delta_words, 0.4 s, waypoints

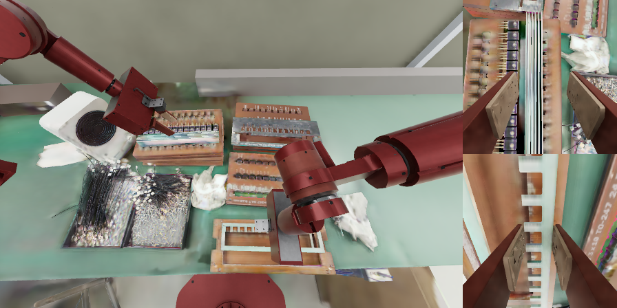R 115 490 32, 0 100 0, 2 0 100, 22. L -176 357 293, 50 87 3, 6 0 -100, 42. Base. Head 0 61. Camera 547, 0 87 48, 100 -1 0

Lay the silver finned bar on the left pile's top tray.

R down 8 near 1 tipaway 0 close 14 L right 0 tipaway 0 open 1 E500500
